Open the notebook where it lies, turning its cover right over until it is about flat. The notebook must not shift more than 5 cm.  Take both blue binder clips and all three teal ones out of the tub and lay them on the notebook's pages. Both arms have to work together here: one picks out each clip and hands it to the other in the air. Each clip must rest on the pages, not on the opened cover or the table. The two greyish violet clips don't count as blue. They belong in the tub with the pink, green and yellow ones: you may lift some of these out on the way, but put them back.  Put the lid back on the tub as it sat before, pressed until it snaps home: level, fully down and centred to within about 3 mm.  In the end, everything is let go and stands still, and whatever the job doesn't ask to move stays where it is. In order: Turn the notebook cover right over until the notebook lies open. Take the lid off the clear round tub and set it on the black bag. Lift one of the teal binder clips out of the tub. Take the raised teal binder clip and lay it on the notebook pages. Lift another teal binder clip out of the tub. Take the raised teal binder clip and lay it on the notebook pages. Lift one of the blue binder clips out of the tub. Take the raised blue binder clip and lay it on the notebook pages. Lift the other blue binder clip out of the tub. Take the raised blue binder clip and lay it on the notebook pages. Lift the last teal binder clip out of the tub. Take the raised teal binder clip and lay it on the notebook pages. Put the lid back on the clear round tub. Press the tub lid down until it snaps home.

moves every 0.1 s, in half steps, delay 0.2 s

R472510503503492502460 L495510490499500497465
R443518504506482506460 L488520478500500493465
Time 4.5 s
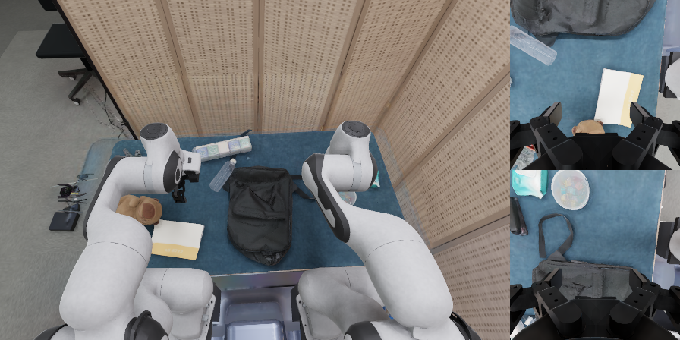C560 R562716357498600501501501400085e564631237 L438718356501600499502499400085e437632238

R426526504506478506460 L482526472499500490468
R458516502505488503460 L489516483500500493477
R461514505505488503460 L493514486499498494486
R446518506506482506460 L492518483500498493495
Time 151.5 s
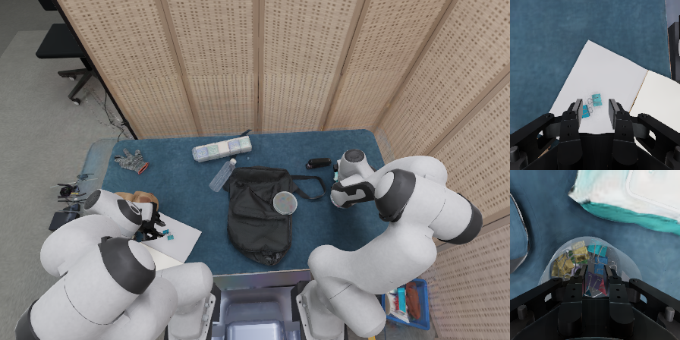C560 R605785381517599499598483505021e594637305 L406765335534594501505500400034e431625261

R498502489
R500502486
R499502487
R500502486
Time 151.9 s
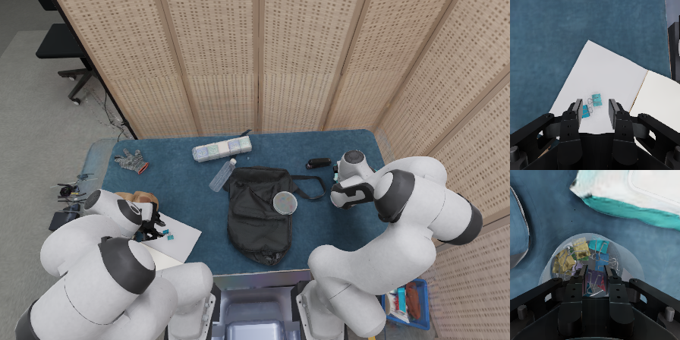C560 R604785379517599499598483505021e593637305 L406765335534594501505500400034e431625261

R499504487
R499504487
R500504493
R500502496
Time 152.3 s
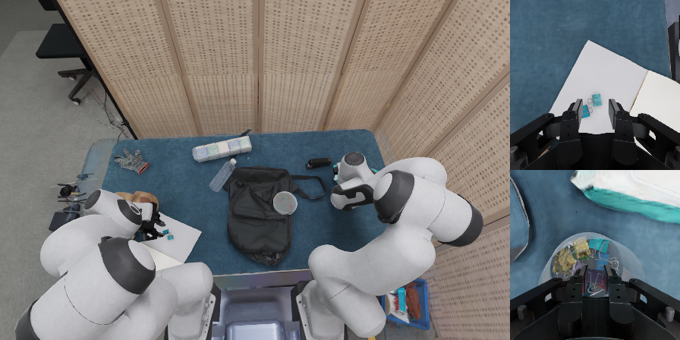C560 R604785377517598499598483505021e592636304 L406765335534594501505500400034e431625261

R500502496
R500502496
R500502496
R500502496
R499502497
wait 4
R493456500
R486410500
R478394500500510500500
R471416500500518500500
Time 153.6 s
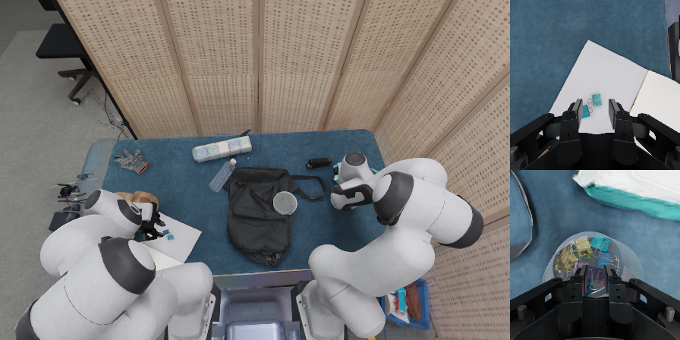C560 R603777377517599499599484504021e587633300 L406765335534594501505500400034e431625261

R472466503502526504500
R482490502504532505500
R478506500504536505500
R476502504505536503500
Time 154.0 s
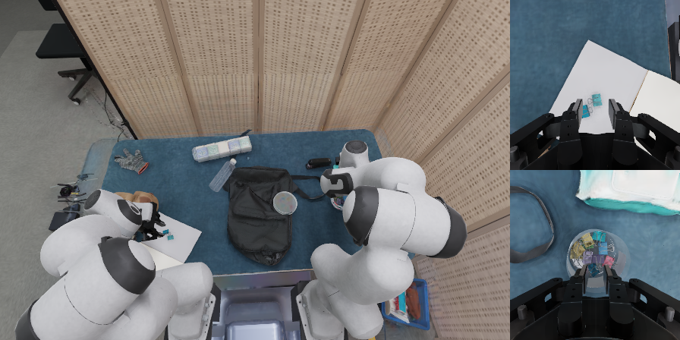C560 R599767376516599497598484485021e572627294 L406765335534594501505500400034e431625261

R477498506503534502500
R476500504503534502500
R479500503503536502500
R476500504503536502500
